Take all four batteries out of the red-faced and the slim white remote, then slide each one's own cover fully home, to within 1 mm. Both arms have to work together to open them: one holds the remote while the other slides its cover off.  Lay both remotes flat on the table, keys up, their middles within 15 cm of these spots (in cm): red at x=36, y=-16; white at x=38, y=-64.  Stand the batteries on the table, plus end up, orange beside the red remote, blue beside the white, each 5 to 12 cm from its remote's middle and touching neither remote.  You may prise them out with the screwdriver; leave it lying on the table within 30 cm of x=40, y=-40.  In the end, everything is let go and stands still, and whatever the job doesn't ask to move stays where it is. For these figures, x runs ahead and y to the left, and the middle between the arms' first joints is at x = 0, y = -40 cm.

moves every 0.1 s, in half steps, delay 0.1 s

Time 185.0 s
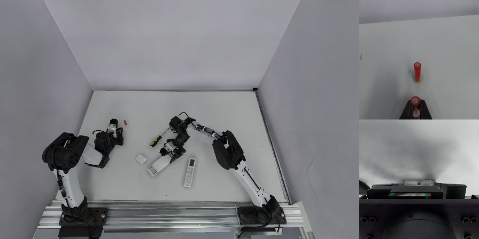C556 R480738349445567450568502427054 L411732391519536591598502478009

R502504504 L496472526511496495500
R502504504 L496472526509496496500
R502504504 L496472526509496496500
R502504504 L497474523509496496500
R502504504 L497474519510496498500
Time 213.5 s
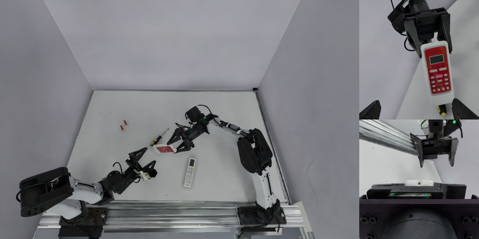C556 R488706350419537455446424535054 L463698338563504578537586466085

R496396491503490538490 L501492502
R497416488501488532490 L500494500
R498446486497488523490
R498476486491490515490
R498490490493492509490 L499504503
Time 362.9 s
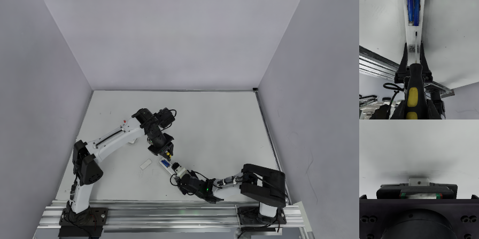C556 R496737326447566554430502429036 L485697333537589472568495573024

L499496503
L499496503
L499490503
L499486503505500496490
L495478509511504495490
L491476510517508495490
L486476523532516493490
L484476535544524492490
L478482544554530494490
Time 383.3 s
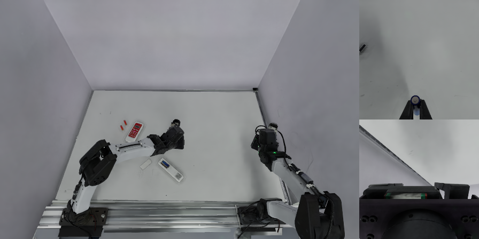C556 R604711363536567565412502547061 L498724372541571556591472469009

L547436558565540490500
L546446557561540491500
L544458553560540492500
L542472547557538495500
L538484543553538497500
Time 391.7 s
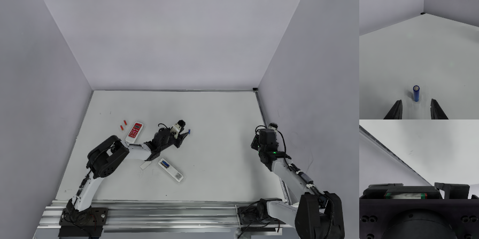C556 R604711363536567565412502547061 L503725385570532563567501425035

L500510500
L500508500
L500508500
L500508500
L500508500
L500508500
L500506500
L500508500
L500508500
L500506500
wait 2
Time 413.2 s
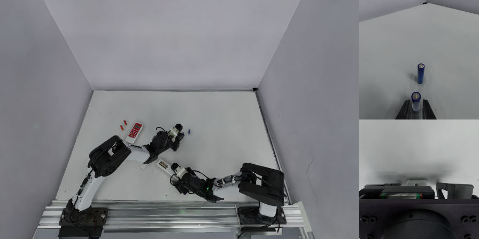C556 R495738326444565551433501425069 L499732383569536563568501426023

L494478496503500497512
L489470489
L480460478
L471448473
L475438478505500496500
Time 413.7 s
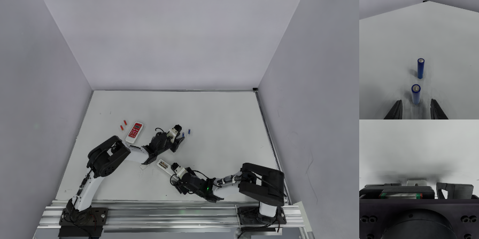C556 R495738326444565551433501425069 L497732381568537563568501426034

L481440482507500495500
L489458489505500496500
L492478492
L494488496
L496490495
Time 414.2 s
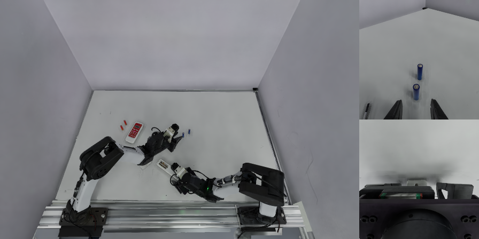C556 R495738326444565551433501425069 L495726379569535564568501426034

L496490495
L496490495
L497488497
L499484498
L500486500
L500494500
hold
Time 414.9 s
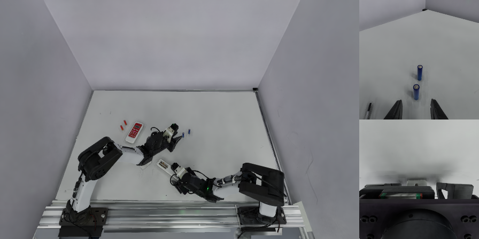C556 R495738326444565551433501425069 L494724379569533564568501426034

L499506498
L499506498
L500504500
hold
hold
R500498500500500500460
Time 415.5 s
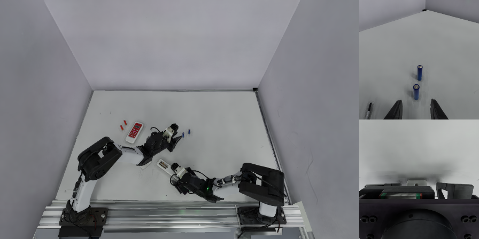C556 R495738326444565551433501425069 L494724378569534564568501426034

R500498500500500500460
R500500500500500500460
R500498500500500500465
R500498500500500500465
R500498500500500500465
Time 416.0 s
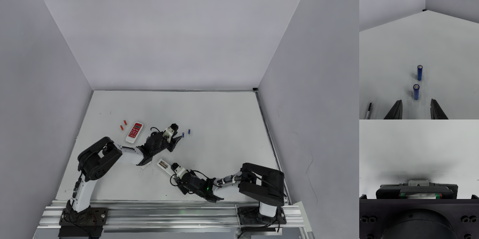C556 R495738326444566551433502425037 L494724378569534564568501426034

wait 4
R504498498499500498490
R506496498498500496490
R511488495497500493490
R515482494496498491490
R507466491497492493490 L499502498498500501500
R495452489497486497490 L497504497496498502500
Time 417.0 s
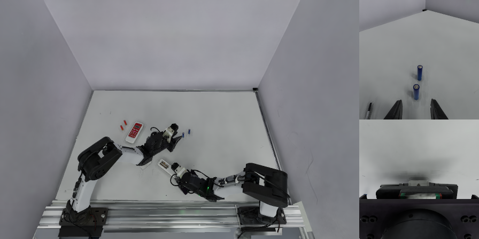C556 R497736325447569550434503425036 L494724378569534564568501426034

R485444496500478504490 L486514488486496508500
R482442503501472508490 L474526479476494515500
R489462511501462506490 L458522463469492520500
R495476513502454504490 L447508451467492520500
R495488509501444502490 L433502439467492520500
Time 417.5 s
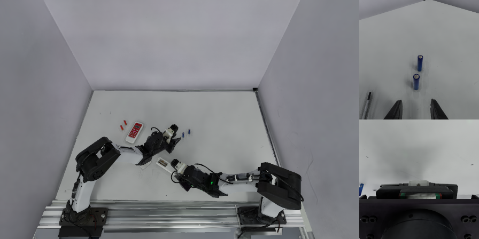C556 R496728328440568543443501418036 L491726375566544561568499427034

R496492500501436502490 L427504431466494523500
R494494492501432502490 L418520424465496526500
R493492488502430504490 L412532422466498528500
R487488484502442506490 L429536435471500523500
R487488486501444506490 L426540438471500523500
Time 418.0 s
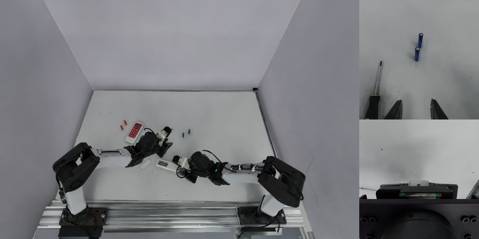C556 R499728332432569524468502405036 L479723365559559555570497428034

R492496486498442505490 L423540437472500525500
R495502487497452503490 L428538444474500522500
R499508492497450503490 L422536444475500524500
R503512486496444502490 L418536441476502525500
R499512483494452502490 L428538448478502525500
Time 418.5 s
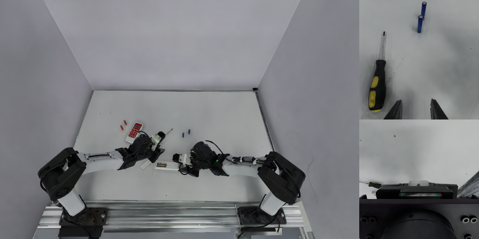C556 R498727334428569508491502400036 L469726357552570548570496429034

R502510488494450502490 L423536442479502526500
R506510482494446502490 L421536438477504527500
R503510481493452503490 L427536442480504524500
R506510484493452503490 L421534438480502524500
R508512479493452503490 L424534434482502523500
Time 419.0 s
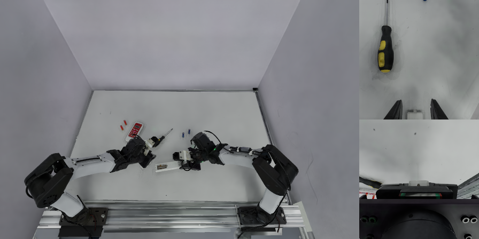C556 R499726337428569493513503401036 L459727350545579542570498429034

R505512476491454504490 L429534435483502522500
R508514477492456506490 L435528439484502520500
R509516476489458505490 L442524446487502516500
R507516475490462507490 L447524451488502514500
R505512476490470507490 L457524460490500513500
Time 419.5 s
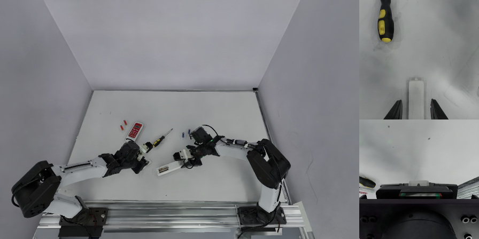C556 R499728339432570479533504406036 L451728342541583538569499428034

R505516476490476507490 L461524464490500513500
R503518477491480508490 L464526467490500513500
R499518483491482510490 L464526466489500511500
R498522486491486510490 L468524470491500510500
R496520486491488510490 L472522475491500510500
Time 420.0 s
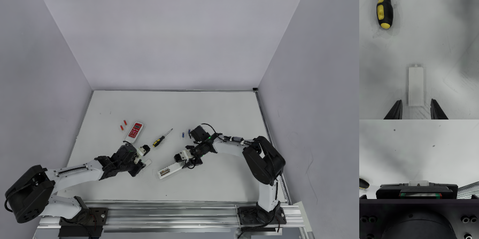C556 R500730338433570475540505409036 L448729339539584537569499428034

R494518485491490510490 L476522480493500509500
R493514488491492510490 L479522481493500509500
R493512488492494512490 L479522481493500509500
R493510488492494512490 L479522481493500509500
R494508485491494510490 L480520483493500509500
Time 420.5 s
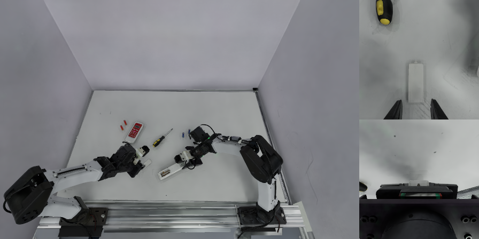C556 R499732339433570475542507409036 L447730338538585536569499428034

R497510484489494509490 L486512488496500506500
R500512480488494507490 L492504497
R500512480488494507490
R500510480490494507490
R502506484492494506490
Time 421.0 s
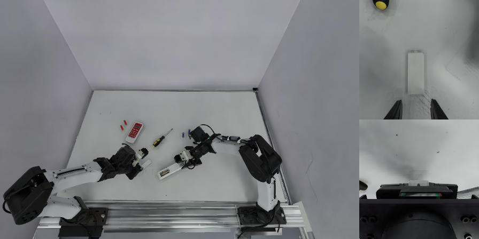C556 R499733338432568473543506410036 L445732336536587534569500428034

R503502486493496503490
R503502492
R502502495
R503504497
R504504498
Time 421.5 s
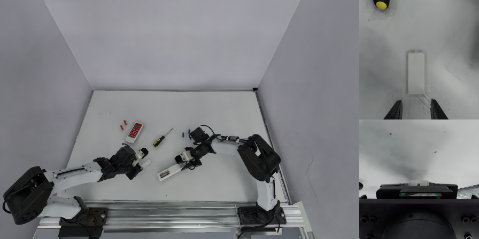C556 R499733337431565469544505410036 L445732336536587534569500428034

R504504498
R504502498
hold
hold
hold
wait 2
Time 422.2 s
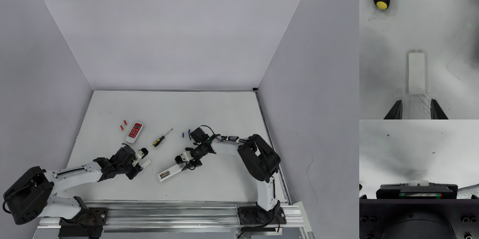C556 R499733337431566469544504410036 L445732337536587534569500428034

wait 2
R501504502 L506502504501500497500
R500506500 L508506508503502497500
R502512499500500496490 L511516511
R502516499 L511526511
R502516499500500496490 L509530505501502497500
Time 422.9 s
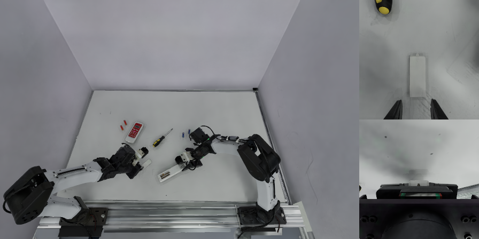C556 R499734336432566468544503410036 L445732338537586535569500428034

R502516499499500494490 L507530501
R502514499499500494490 L507524501
R500514500499500494490 L508522503499502498500
R501514502 L505520502
R499512503 L504520498496502502500
